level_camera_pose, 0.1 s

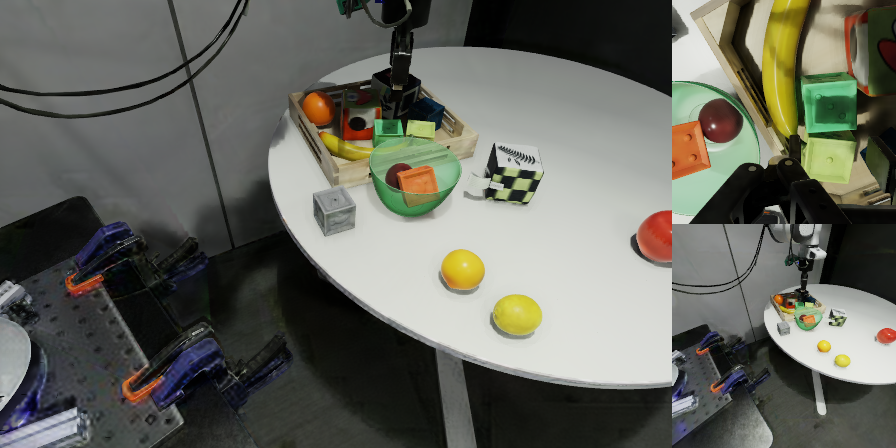R 110 367 702, -1 100 -1, 12 2 99, 51. Camera 511, 0 71 70, 100 -1 0
R528592425499600499512502599051

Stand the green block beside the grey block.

R529595428499600499505501600080
